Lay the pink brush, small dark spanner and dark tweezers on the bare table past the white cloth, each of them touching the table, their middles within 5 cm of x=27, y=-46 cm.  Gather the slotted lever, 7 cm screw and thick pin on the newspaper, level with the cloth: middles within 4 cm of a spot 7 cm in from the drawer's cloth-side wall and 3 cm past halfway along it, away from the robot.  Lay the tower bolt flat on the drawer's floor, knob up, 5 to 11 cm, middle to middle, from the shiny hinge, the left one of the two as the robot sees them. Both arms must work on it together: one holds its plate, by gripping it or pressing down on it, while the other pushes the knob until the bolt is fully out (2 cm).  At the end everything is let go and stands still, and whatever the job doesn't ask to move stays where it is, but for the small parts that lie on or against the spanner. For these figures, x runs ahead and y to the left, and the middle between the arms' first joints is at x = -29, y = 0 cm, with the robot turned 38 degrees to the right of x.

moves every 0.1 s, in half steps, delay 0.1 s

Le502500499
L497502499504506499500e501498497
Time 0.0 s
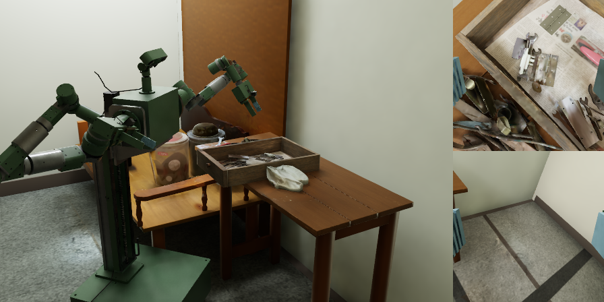C520 R440616574588535468477471407086e330627539 L538645776553583482466501406086e510604868

L494506496508512499500e504496494
L493510494511516500500e509496490
L493512494515520501500e512496487
L491514493520524501500e517492483
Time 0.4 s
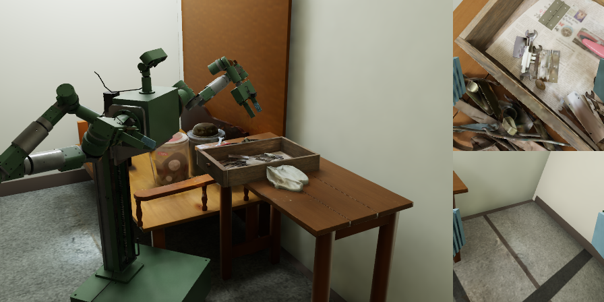C520 R440616574588535468477471407086e330627539 L537646775551584484457508410086e512604866

L490516489522528501500e518492480
L489518487522532501500e520494478
L487522488524538502500e522496477
L484524487527542503500e525496474
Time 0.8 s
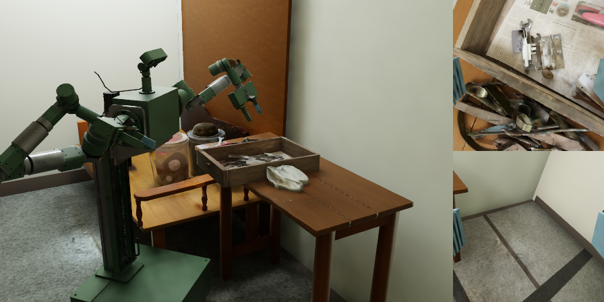C520 R440616574588535468477471407086e330627539 L535650773547587487437523425086e516602861

L482524485529542504500e527496469
L482526485529546504500e530498466
L482528485527550505500e526502467
L479528484527550505500e527502464
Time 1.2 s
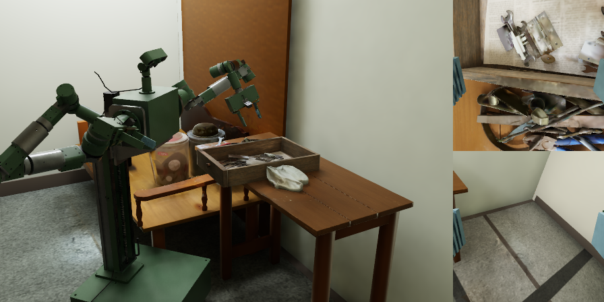C520 R440616574588535468477471407086e330627539 L532655769541591492416534458086e522602854

L477528483528552507500e532504459
L475530484529554509500e532506459
L473530484528556507500e529508457
L473528484526556507500e529512457
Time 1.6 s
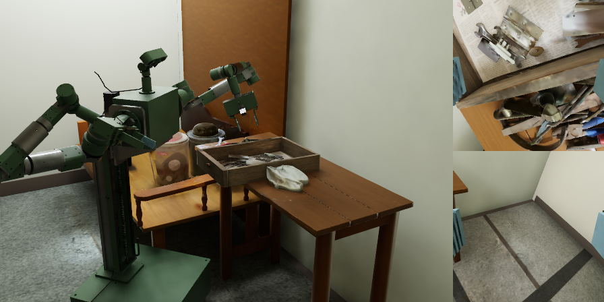C520 R440616574588535468477471407086e330627539 L528661766534594496406534498086e528603847

L473528484525556510500e527514458
L473528484523556511500e526516461
L471528485521556511500e524518461
L471526485519554512500e522520462
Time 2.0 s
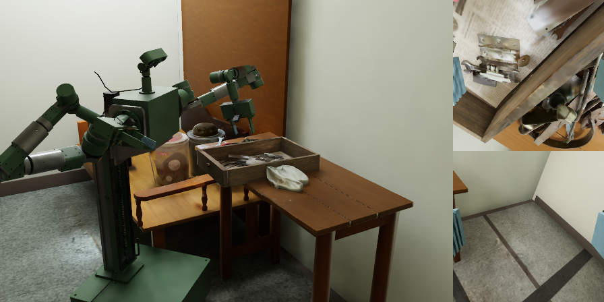C520 R440616574588535468477471407086e330627539 L522668762526596502416521550086e535606836

L472524487517552511500e520520463
L472524489517550511500e519520463
L472522489514546510500e517520464
L472518489512542510500e516520467
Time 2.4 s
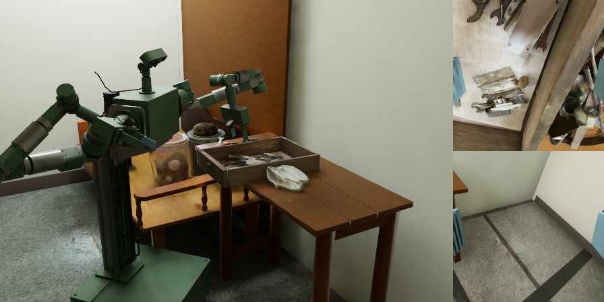C520 R440616574588535468477471407086e330627539 L517672760520598506439508579086e539610828

L476516492510540511500e512518470
L478516493510536509500e510518475
L481514494507530508500e508514476
L483510494505526507500e506512481
